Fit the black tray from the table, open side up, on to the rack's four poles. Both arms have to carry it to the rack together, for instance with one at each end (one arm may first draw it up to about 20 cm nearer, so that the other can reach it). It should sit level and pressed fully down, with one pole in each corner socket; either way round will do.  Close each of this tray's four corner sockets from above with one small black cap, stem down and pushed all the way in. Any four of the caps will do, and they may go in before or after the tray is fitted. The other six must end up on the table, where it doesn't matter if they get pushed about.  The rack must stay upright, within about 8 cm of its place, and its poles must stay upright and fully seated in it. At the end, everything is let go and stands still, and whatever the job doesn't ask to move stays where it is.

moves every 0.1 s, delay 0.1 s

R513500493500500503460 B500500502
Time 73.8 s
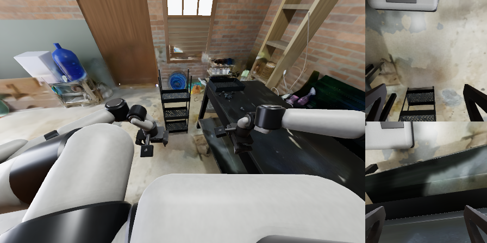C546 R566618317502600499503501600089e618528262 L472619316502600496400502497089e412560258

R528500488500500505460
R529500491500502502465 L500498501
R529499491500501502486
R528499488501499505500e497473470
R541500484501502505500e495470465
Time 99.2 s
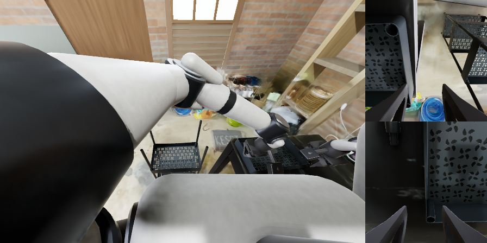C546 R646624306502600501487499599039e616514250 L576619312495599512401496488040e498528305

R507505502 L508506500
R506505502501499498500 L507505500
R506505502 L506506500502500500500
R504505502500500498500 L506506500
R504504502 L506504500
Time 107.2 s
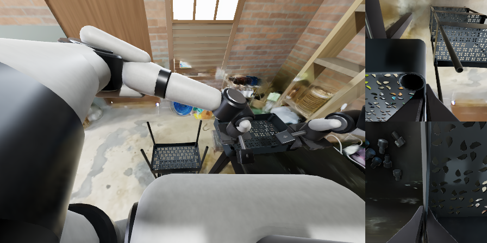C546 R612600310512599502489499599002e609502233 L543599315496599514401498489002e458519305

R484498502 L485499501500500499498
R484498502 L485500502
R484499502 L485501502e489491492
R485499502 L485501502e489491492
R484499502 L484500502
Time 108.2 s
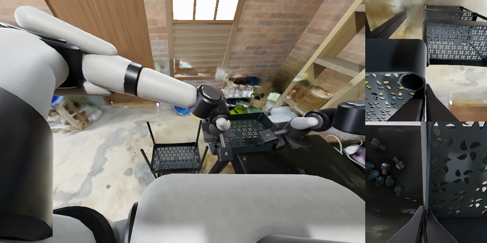C546 R597600311512599502489499599002e610503235 L527599317497599514401499490002e445514297

R483499501500500499498 L484501502
R484499502 L484501502500500499498
R484499502 L484501502
R484499502 L484500502
R484499502 L485500502
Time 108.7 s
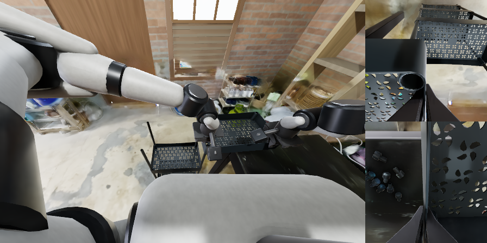C546 R590600312513599502490500599002e611505238 L520599317498599514401499490003e439512293

R484500502 L485501502
R484500501 L484501502
R490500500e495499504 L490501501e497492492
R490499501e494497505 L490501501e498491492
R489495508 L488498504501500500498
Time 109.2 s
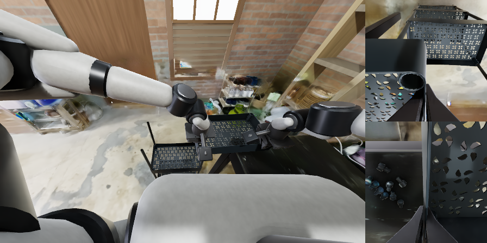C546 R583601309513599498491503600002e611506242 L513601316498599512400499491003e435510288

R485492512504499499498 L486497507
R483497506 L484500504
R483500503 L484501503
R483500504 L484501503
R483499504e494495516 L483501503500500500498
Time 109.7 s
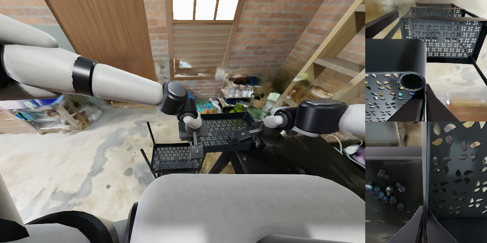C546 R576600312514599501491500600002e610506247 L506600318498599513400499491002e432508283

R483499504e493494517 L483500503
R484496507 L485500504
R484497507 L484500505
R484499504 L485500504
R483500504501499499498 L484501503
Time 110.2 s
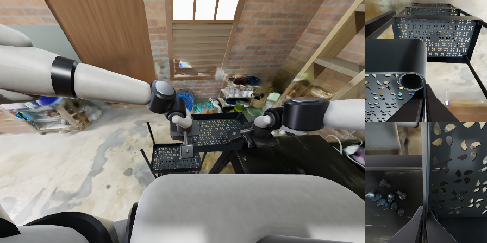C546 R569600312514599501491501600002e608505254 L499600318499599513400500492002e428506278

R483499505e492496520 L483501503
R483500504e491495518 L483501503501500500498e498493489
R484498505 L485501504e498493490
R484499505 L484499506
R489499504 L489500504
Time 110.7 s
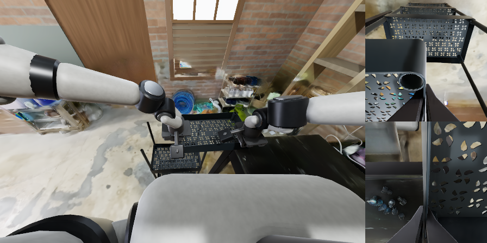C546 R562600312515599500491501600002e606504262 L492600319499599513400500492002e427504274

R489500503 L489500503
R487500502500500501498e491496514 L486501503
R483500503e489496518 L483501503
R483499505 L484501504500500499498
R483500504 L483501504
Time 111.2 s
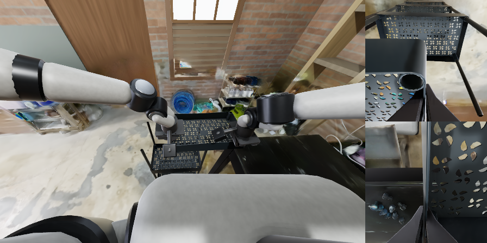C546 R556600313514599500492501600002e603504268 L487601320499599513400500493002e425504270

R483500505502500500498 L483501504
R483500503 L483501503
R483500503e489500517 L483501502
R489500503e490496510 L489501502
R490500504 L490501503
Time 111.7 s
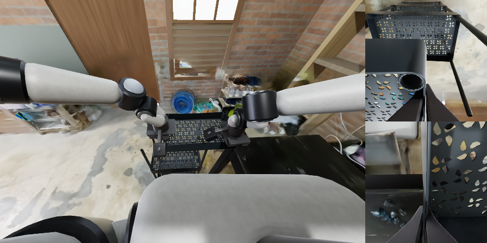C546 R548600313514599500493501600002e599506277 L479601320499599513400500493002e423504266

R487500504 L487501504
R483501504 L484501503
R483501504 L483501503
R483501503e487501516 L483501503
R483501504e485499515 L483501503501500500498
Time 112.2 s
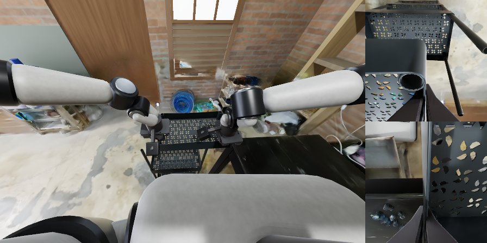C546 R542601313514599500493501600002e595508283 L472602321500599513400500493002e422504263

R483500504 L484501504
R484501503 L484501503
R489501504 L489501503
R489501503e489497507 L490501502
R489501502e487495508 L489501503
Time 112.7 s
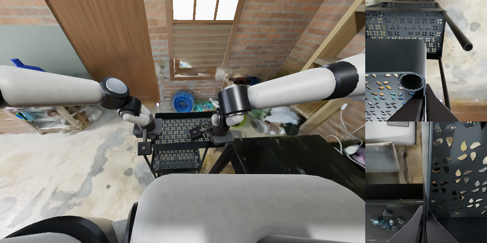C546 R536601314514599501493500600002e590509289 L467602322500599514400500494002e421503260

R488500503 L488501503
R488500503 L489501502
R490500503 L489501502500500500498
R490500503501500500498e488496506 L490501502
R490501503e488494505 L491501502
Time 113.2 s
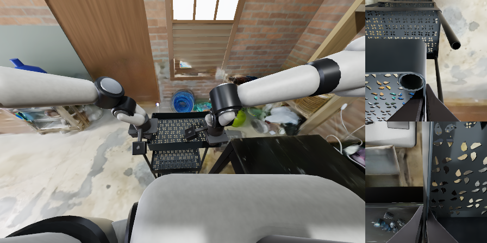C546 R532602314515599501493500600003e586509292 L462602322500599514400501494002e420503259

R492500504 L492501502
R492500503 L492501502
R493500502 L493501501
R494501502 L493501502
R493500503e490493501 L493501502
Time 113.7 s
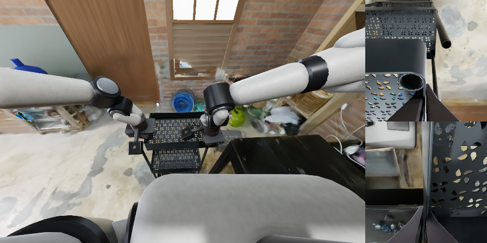C546 R529602315515599501492500600003e583508294 L460602323500599514400501494002e420504258

R493500503e489491501 L492501502
R493499504 L493500502
R493500503 L493501502
R493500503 L493501502
R494501502 L492501502
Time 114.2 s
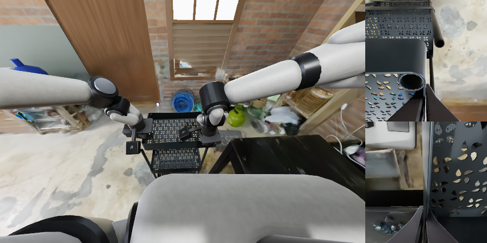C546 R527602315515599501493500600003e579506294 L457603323500599514400501494002e420504258

R493500502e490494501 L492500502
R493500503e490492500 L493500502
R495499504 L495500503
R497500503 L497500502
R498500502 L498500502
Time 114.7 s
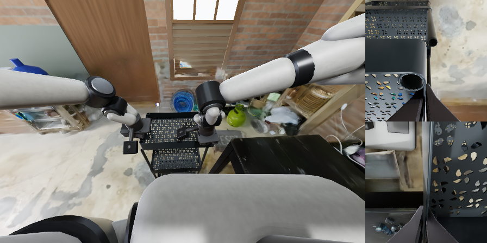C546 R525602315515599501493500600003e577505295 L455603323500599514400500494002e420504257

R498500502 L498500502
R499500502 L498500502
L499500502
hold
hold
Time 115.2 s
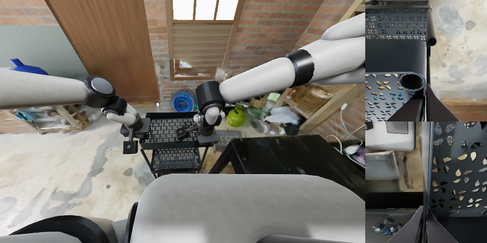C546 R524602315515599502492499600003e576505295 L455603323500599514400501494002e420504257

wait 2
R498501500499501500498 L497500501
R496501500 L495501501500501500498
R495501499 L494501502
R496501499 L495501501
R496501499e492497501 L495501501
R496500500e491495501 L495501500
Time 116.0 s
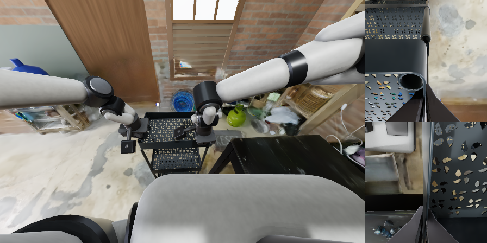C546 R522603315514599501493500600003e575506296 L453603324500599514400501495002e420504257

R495500500500501499497 L495501501
R496501500 L495501501
R498503499 L498502500
R500504499 L499504500
R501504499e495498500 L500505500
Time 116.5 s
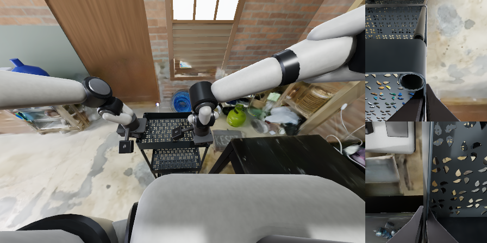C546 R520604315514599501494500600003e572505297 L451604324500599514400500495002e419504257

R501505500e495497500 L501505499
R502503501 L501504499
R502501501 L501502499
R503501500
R503501500
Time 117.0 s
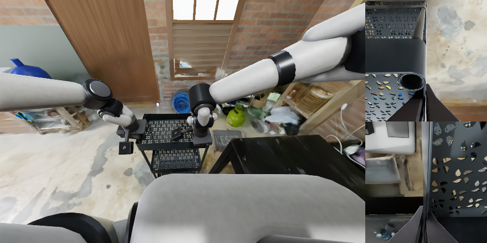C546 R520605315514599501494500600003e571505297 L450605324500599513400501495002e419505258

R502501500
R502501500
R502501500
R502501499
hold
R502502499 L500503500
R502504499 L501505500
R502505499 L501506500500501499498
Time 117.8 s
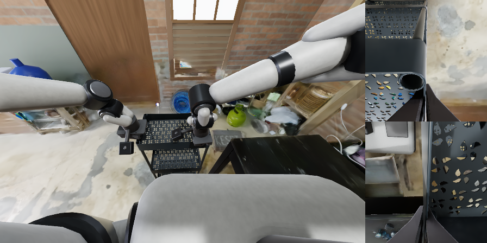C546 R520605316515599501494500600002e571505297 L451606324500599514400501495002e419505258

R501504499 L500504500
R500504500 L499504499
R500504501 L498505500
R500505501 L498505500
R500505500 L499505500
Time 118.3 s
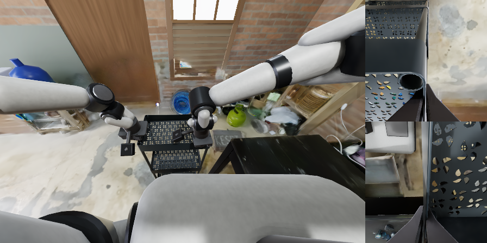C546 R521607315515599501494500600002e571507298 L451608324501599514400502495003e419506259

R500505500 L498505500
R500505501 L499505500
R500505501 L498505500
R500505500 L498505500
R500505500 L498505500
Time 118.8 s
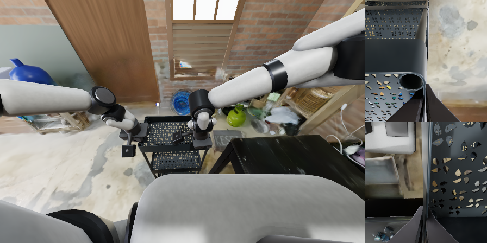C546 R521609315515599501494500600002e570508299 L451610324501599514400502495002e419507260

R500506501 L498506500
R500505499 L499506499
R501504498e496499501 L499505498
R501502498 L499505497
R500502498 L499505497
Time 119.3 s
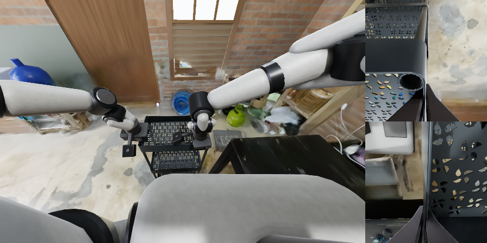C546 R521611316515599502494499600002e570509299 L451611325501599515400502496003e419507261

R500502498 L498505497
R500502498 L498505497
R501502498 L499505497
R501502498 L499505496
R501502497 L499505497
R501502497500500499531 L499505497499500501530
R501502498500500499531 L499505496499500501530
R499501498499500500522 L499504496498500500521
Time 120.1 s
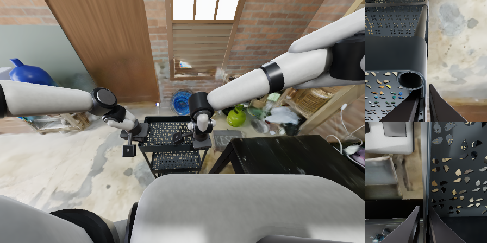C546 R521611315516599502494499600028e569509299 L451612324501599514400502496028e419507261

R498499501
hold
hold
hold
R500494500 L501497500
R500488500 L501494500
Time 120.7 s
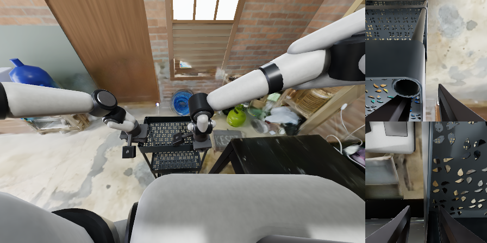C546 R521611315516599501494500600031e569508299 L451612324500599514400501495030e419507261

R500484501 L501492500
R500482500 L500492500
R501484499 L500492501
R505486498 L500492500
R509488497 L500491500
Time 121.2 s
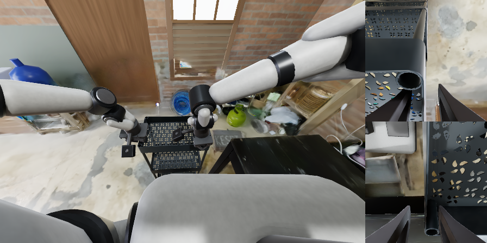C546 R521605315515599501495500600031e570504297 L451611324500599513400501495030e419507261

R511488497 L501490501
R511487497 L501491500
R510487496501501500500 L501491500
R510488496 L501491500
R510489496 L501491500
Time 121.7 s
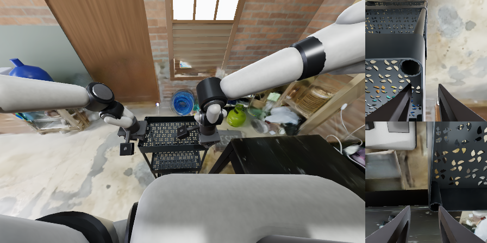C546 R526599314516599501495499600031e575499291 L451607324500599513400501495030e419505259

R512491495 L501491500
R513495495500501499500 L500491500
R514497494 L500491501501501500500
R514497494 L499491501
R514497494 L499491500
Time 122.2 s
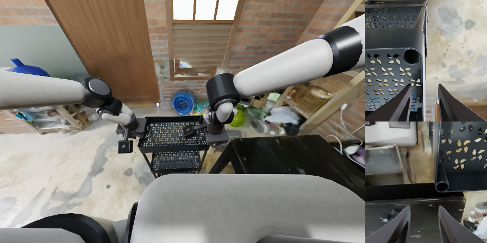C546 R532596312517599501497500600031e579496286 L450604324500599513400501496030e419504258

R514497494 L500491501
R514497493500501500500 L500491501500501499500
R510497495 L500493500
R509498495 L498494501
R511498494 L498493501501501500500
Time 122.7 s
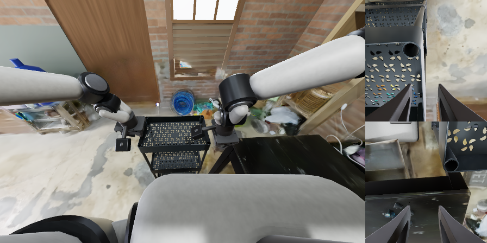C546 R539595310517599501498499600031e584493279 L450601324500599513400501498030e420503256

R514499492 L498492502
R513498494 L497491502501501499500
R513498493500501500500 L497492502
R513498494 L495492503501501500500
R513498494e503492481 L495492503
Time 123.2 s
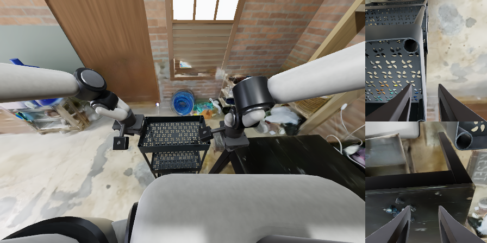C546 R545594307518598501499500600031e587491273 L450599325501599514400502499030e420503255

R509498495e500492484 L496493503501501500500
R508498496 L495494503501502500500
R510501495500500500500 L494494503
R513503492 L494493503501501500500
R512502493 L494492503501501500500
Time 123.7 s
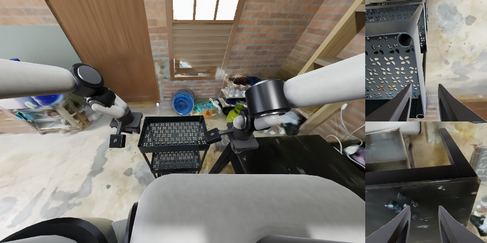C546 R552595305518598500500500600031e589489266 L448596325502599514400502502030e420502255

R512501493500501501500 L494492503501502500500
R512501493 L493493504
R512502494 L493493503500502500500
R508501494 L495494502
R508502495500500500500 L496495503
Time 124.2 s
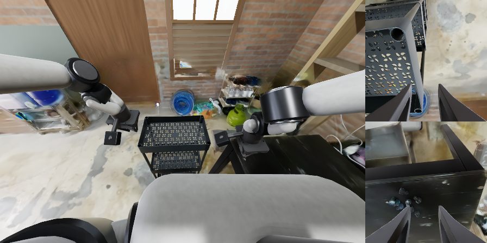C546 R559596303518598500502500600031e593489259 L446594326502599514400502505030e420502254

R509504495 L495495503501502500500
R511507493500501500500 L493494504
R510506493 L494494503501502500500
R510506494 L493494503
R510506495 L493494503501502500500
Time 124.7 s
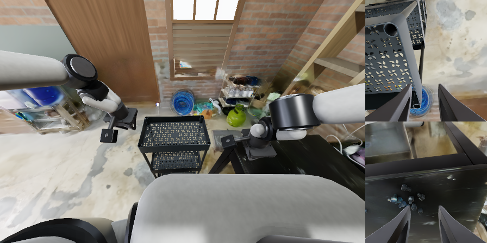C546 R565598300519598499503500600031e595490256 L444592328503599515400502509030e420502254

R510505495500500500500 L493494503
R507503496e510507493 L495495502
R507505497e511509494 L494495502500501500500
R508509493499502501500 L494495502501502500500
R510510493 L493495503501502501500
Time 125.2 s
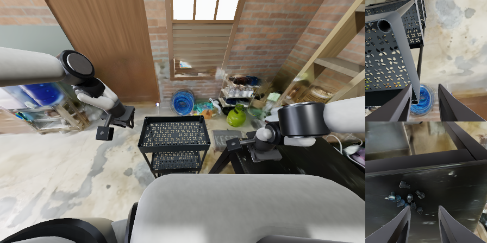C546 R569601299519598499504500600031e598493252 L442590329503599516401501512030e420501254

R511510494 L494495502500502500500
R510509497501501500500 L494494503501502500500
R511509498e510510496 L494494503501502500500
R511510497e511511495 L494495501
R507508494 L494495502500501500500
